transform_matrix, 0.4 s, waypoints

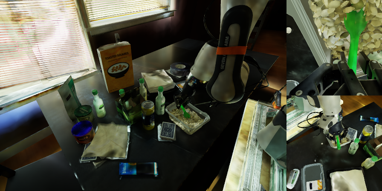R 382 -32 64, 28 -5 -96, 56 82 12, 28. Camera 197 499 544, 50 -62 -60, -80 -60 -5
matrix: -0.778 0.562 0.283 0.382 0.572 0.819 -0.054 -0.032 -0.261 0.120 -0.958 0.064; gripper: 0.028

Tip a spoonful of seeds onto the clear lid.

matrix: -0.807 0.578 0.118 0.393 0.586 0.809 0.042 -0.041 -0.071 0.103 -0.992 0.113; gripper: 0.036
